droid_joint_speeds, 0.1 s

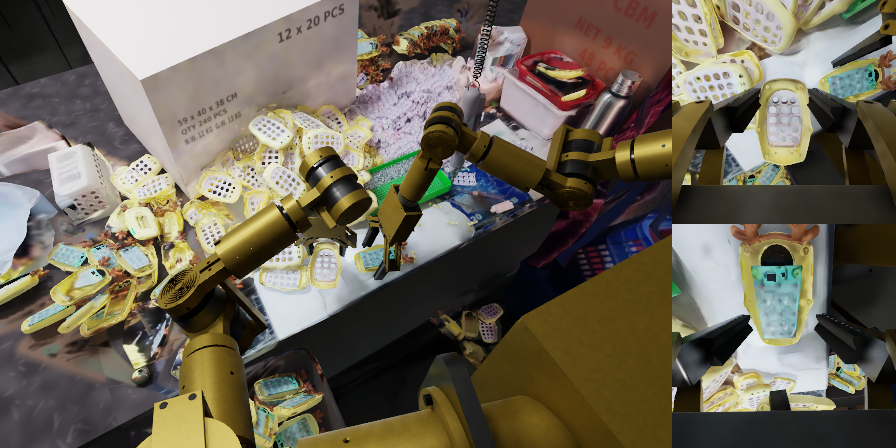R joints -45 101 67 -59 18 93 145, 410 33 15, 5 26 -96, -98 22 1, 79. L joints 22 84 -22 -85 -55 100 -54, 451 132 76, 18 -10 -98, -49 -87 0, 58. Camera -33 356 927, 52 -26 -81, -46 -89 0

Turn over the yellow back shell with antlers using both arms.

[-0.03, -0.01, -0.01, -0.05, 0.01, 0.00, 0.00, 0.23, 0.00, 0.00, 0.00, 0.00, 0.00, 0.00, 0.00, 0.43]
